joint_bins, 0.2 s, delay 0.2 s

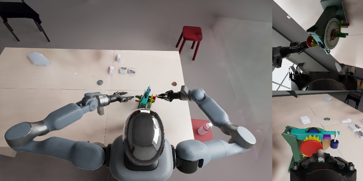R joints -14 22 -29 97 49 -12 -48, 485 -151 176, 24 80 -55, 96 -29 0, 15. L joints -56 -10 99 -127 70 -15 -5, 429 68 290, 46 -78 -42, 64 62 -45, 80. Camera -116 27 1247, 52 0 -85, 2 -100 1

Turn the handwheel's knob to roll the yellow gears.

129 128 129 129 129 126 127 0 128 128 128 128 128 128 128 197
